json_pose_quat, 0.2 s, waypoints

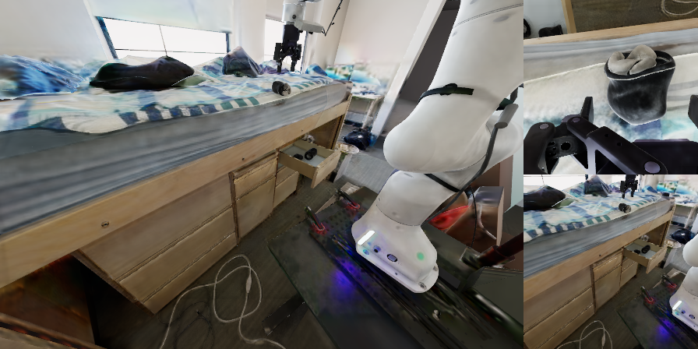R 642 -93 44, 7 -2 -100, -13 99 -3, 87. Camera -48 488 111, 66 -46 -59, -54 -84 4
{"arm": {"position": [0.642, -0.093, 0.044], "rotation": [0.035, -0.067, 0.997, -0.011], "gripper": 0.087}}

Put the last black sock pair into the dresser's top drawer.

{"arm": {"position": [0.660, -0.080, 0.050], "rotation": [0.038, -0.084, 0.996, -0.007]}}
